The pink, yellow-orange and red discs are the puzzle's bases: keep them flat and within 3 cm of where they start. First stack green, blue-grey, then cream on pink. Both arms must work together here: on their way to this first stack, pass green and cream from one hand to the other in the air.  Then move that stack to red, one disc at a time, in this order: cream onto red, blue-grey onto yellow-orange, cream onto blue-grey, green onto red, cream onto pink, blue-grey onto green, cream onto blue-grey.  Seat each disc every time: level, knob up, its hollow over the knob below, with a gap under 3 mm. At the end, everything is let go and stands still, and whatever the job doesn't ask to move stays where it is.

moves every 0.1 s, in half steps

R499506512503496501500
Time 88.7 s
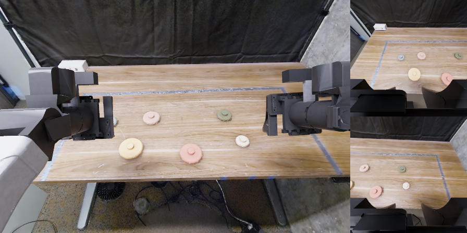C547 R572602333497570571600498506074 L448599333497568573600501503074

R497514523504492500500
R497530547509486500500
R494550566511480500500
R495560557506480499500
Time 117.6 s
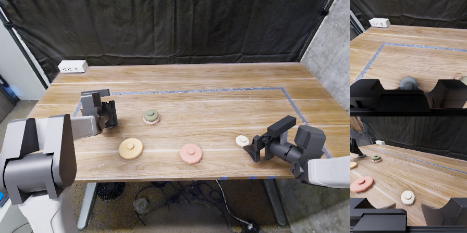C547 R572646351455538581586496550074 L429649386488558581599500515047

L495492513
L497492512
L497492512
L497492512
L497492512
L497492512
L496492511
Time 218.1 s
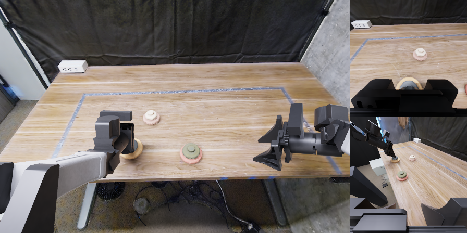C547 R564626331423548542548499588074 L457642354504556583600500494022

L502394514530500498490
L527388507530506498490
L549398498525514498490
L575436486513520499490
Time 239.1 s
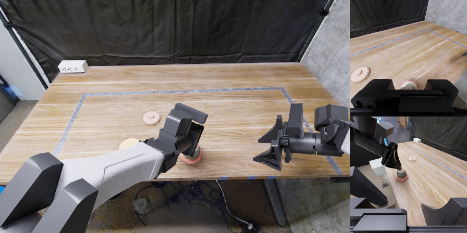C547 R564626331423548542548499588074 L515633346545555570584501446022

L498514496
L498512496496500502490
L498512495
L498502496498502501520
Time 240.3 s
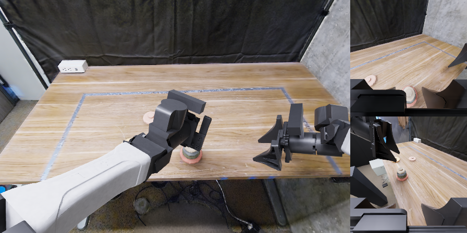C547 R564626331423548542548499588074 L514612343548543576584501446074

L455468428484502509500
L458502436480500513500
L461516443478500514500
L466514449482500513500
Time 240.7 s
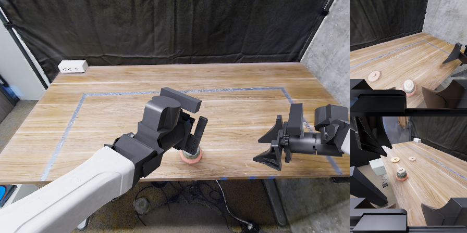C547 R564626331423548542548499588074 L509609336547548574584501446074

L472504458486502508500
L477496464490502507500
L481492467492502506500
L480490470494500505500
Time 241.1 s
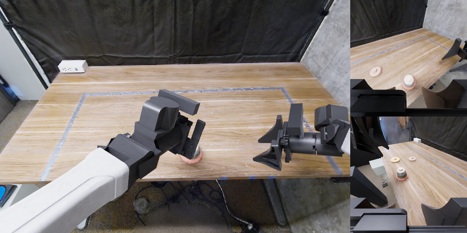C547 R564626331423548542548499588074 L507609333545553572584501446074

L480490470494500505500
L480490470493500503500
L484492474495502502500
L488494477
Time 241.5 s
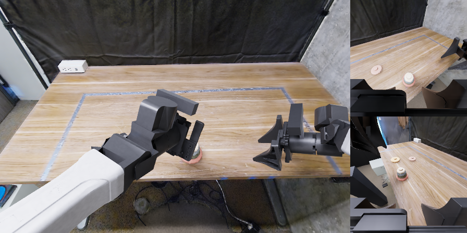C547 R564626331423548542548499588074 L506608331545554571584501446074

L490498483
L491498484
L491496484
L491496484
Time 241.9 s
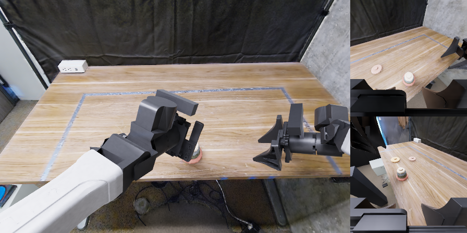C547 R564626331423548542548499588074 L505608330545555571584501446074

L492496488
L494500492
L498504495
L498506496
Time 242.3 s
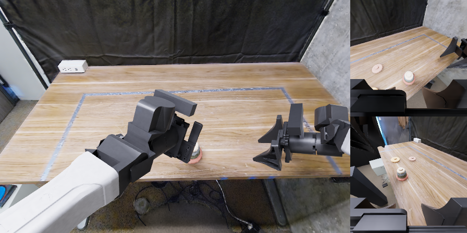C547 R564626331423548542548499588074 L504607329545555570584501446074

L499504498
hold
hold
hold
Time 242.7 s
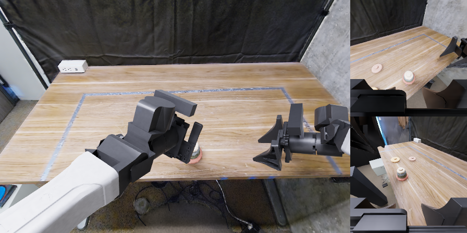C547 R564626331423548542548499588074 L505607329545556570584500446074

hold
hold
hold
hold
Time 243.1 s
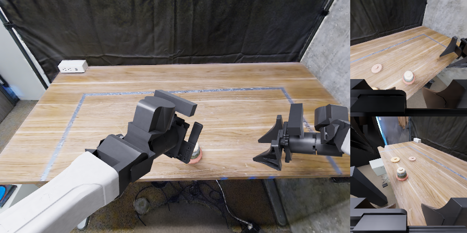C547 R564626331423548542548499588074 L505607329545556570584500446074

hold
hold
hold
hold
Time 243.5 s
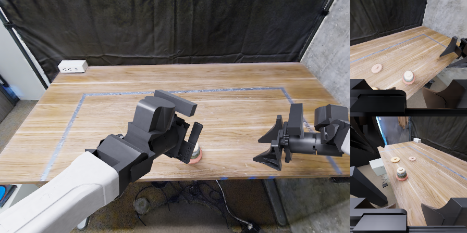C547 R564626331423548542548499588074 L505607329545556570584500446074

hold
hold
hold
hold
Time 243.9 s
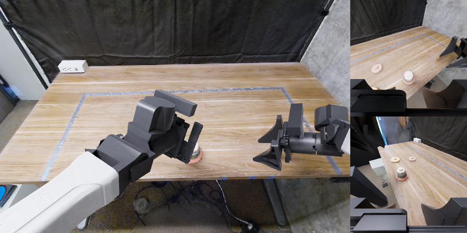C547 R564626331423548542548499588074 L505607329545556570584500446074

done
